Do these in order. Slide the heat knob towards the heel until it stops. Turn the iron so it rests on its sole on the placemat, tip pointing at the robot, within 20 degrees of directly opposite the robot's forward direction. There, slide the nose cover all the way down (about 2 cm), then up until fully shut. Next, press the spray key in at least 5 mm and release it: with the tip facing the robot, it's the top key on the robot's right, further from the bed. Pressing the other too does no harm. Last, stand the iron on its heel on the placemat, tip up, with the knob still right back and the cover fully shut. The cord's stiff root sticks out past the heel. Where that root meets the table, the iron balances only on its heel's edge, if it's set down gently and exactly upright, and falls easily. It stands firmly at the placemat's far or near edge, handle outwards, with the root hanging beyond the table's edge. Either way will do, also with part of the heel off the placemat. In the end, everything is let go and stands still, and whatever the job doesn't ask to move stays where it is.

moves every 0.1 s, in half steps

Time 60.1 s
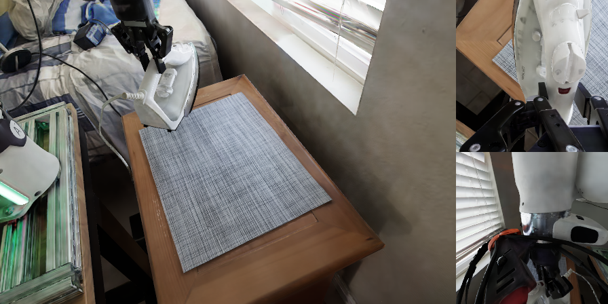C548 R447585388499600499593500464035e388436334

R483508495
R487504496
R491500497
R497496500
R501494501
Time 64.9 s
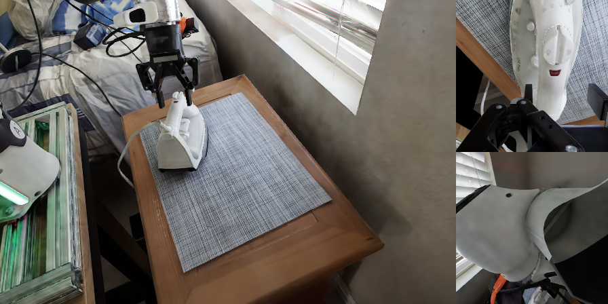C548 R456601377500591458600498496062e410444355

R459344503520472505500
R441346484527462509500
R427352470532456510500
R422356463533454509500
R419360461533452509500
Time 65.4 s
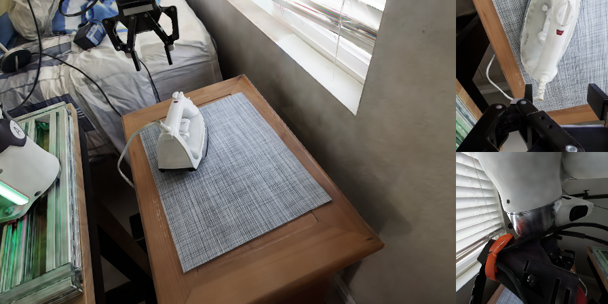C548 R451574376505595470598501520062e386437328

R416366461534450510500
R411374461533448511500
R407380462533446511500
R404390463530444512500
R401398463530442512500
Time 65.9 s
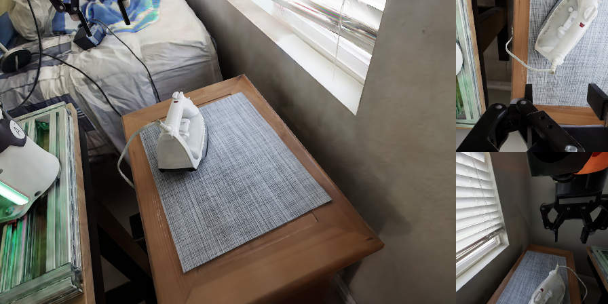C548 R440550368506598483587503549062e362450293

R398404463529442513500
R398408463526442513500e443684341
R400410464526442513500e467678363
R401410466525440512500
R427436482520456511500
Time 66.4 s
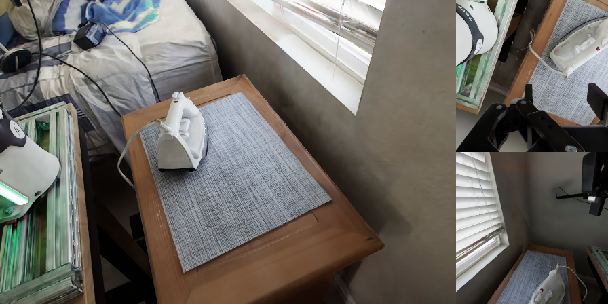C548 R425532360503600494565503576062e353475269

R453462495517474508500
R472488504512486505500
R480500506507492507500
R483504506505494507500
R483504506505496507500
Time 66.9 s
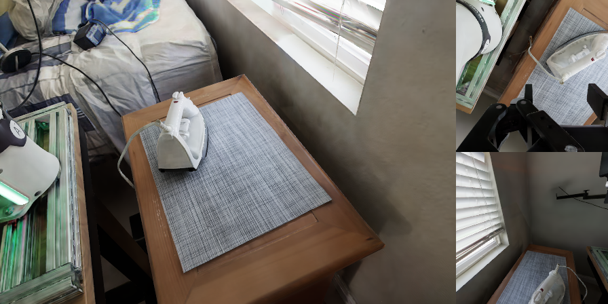C548 R421529359502600499559499581062e354483264

R487504505503496506500
R493504502
R496504499
hold
hold
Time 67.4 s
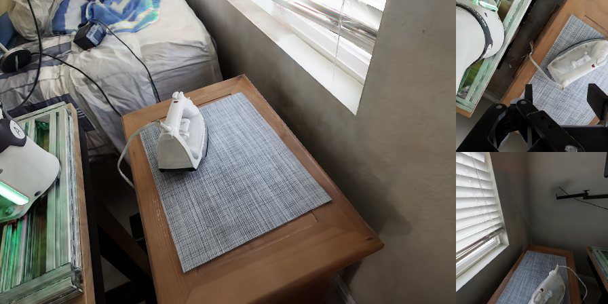C548 R420529360500600500557500582062e354483264

hold
hold
hold
hold
hold
hold
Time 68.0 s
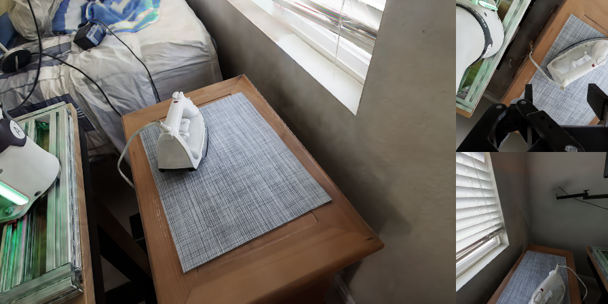C548 R420529359500600500558500582062e352484264

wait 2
R503500503499502499500e497492506
R513502509497508497500e489476517
R528508517495518493500e480454536
R546516529494528489500e468424563
R565528539490538485500e462390593
R584542542485546484500e464362627
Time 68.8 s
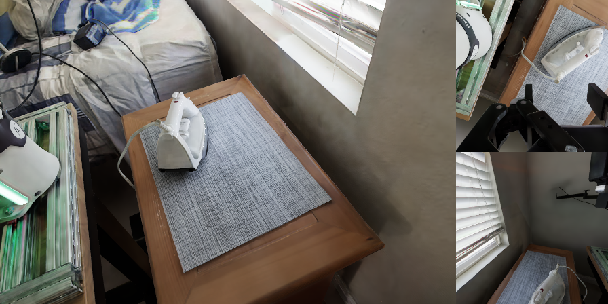C548 R425531362506600500567496574062e348478271

R596558543481550485500e478342657
R606574541480552487500e497330683
R610594540480554489500e527328703
R609614536481552491500e559336713
R604632531486550495500e593350717
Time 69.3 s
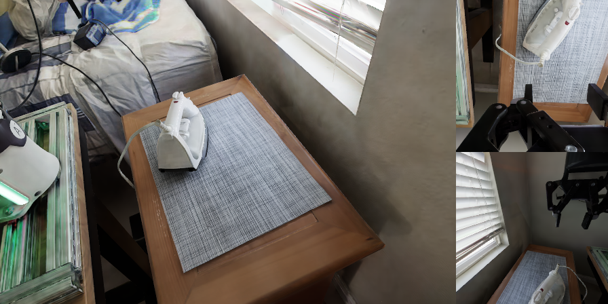C548 R444545367514598490587492548062e345455299

R590650529490548499500e627370710
R575662528494546503500e656392696
R555668529500544506500e681416676
R537670534506542508500e697442650
R517664540513538509500e703464620
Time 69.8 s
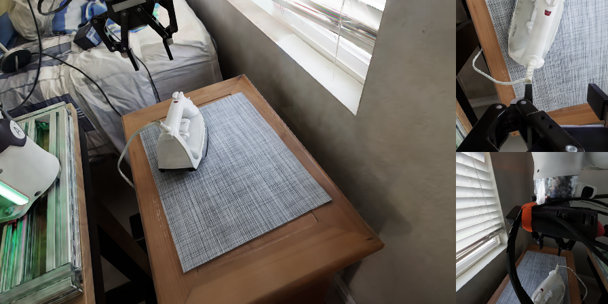C548 R456573367511598485598493520062e367438330

R502654548519536512500e702484591
R489638553522534512500e689498566
R482618557522532512500e673510546
R480596557520528511500e648516528
R482572557519522509500e620518518
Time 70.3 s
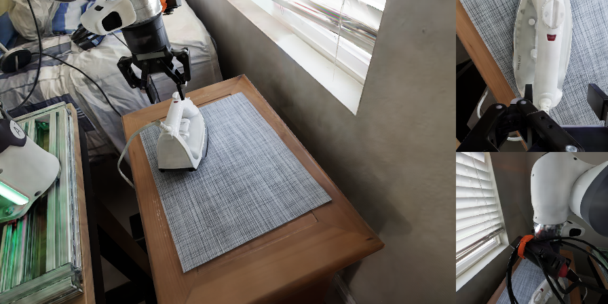C548 R455594371502600495600498498062e395437341

R488548551514514505500e587516512
R495528544510508504500e557512509
R499516537507504501500
R498508534
R500506533
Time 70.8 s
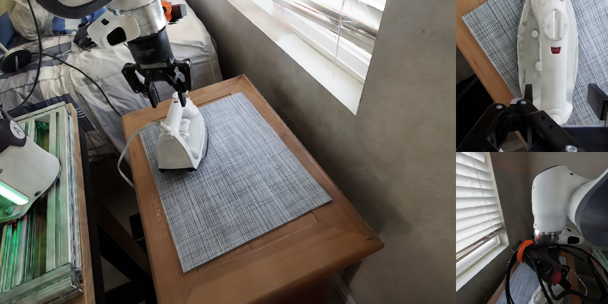C548 R454599373500600499600500492062e403438342

R497504533
R497504533
R497504527
R498504517
R499504510
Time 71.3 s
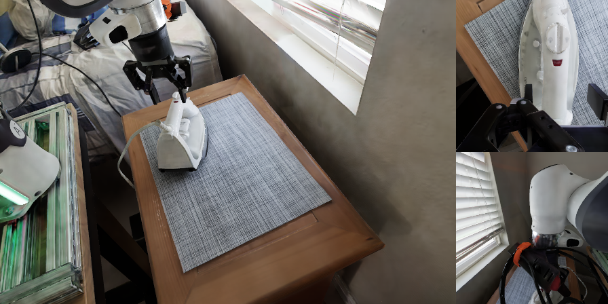C548 R453599376500600500600500493062e404439343

R499502504
hold
hold
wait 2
R500528500
R501558501
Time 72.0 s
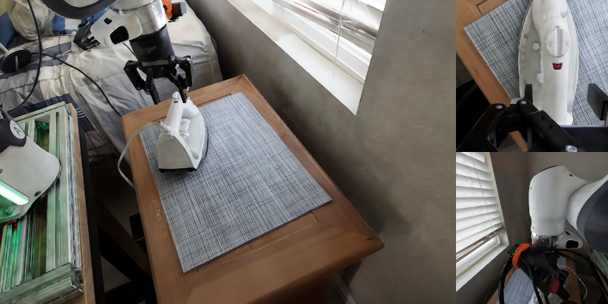C548 R454600377501600500600499493062e407439343

R500570500
R497572500
R499564501
R503544503499498504460
R504526501499498501460
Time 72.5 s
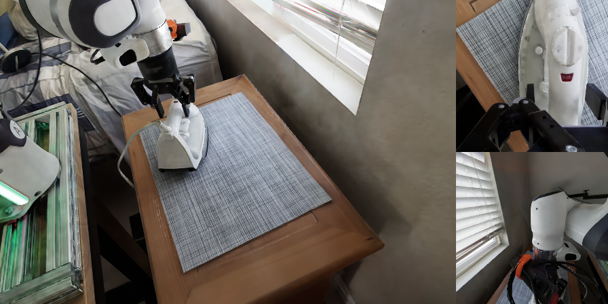C548 R453610377500600501600500493054e420445345

R504512501499498499460
R504504498499498499460
R503500497499498499462
R501500496499498499465
R501500496499498499465
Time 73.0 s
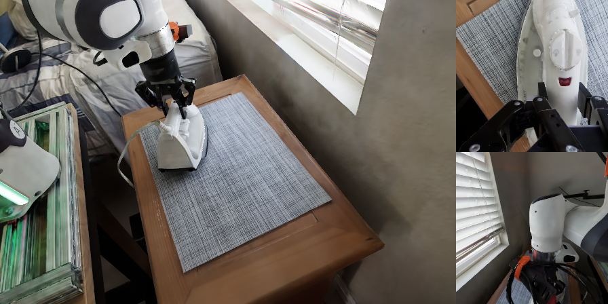C548 R453611377500600500600500493036e422446346

R501500496499498499465
hold
hold
hold
hold
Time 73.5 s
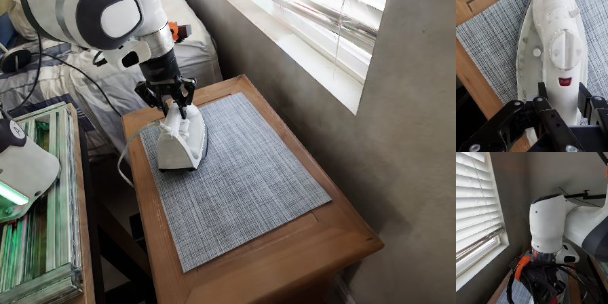C548 R453611377500600500600500493036e421445346

R501470496
R501440496
R482414478496512507490
R464390456493524510490
R464382418488526510490e270438489
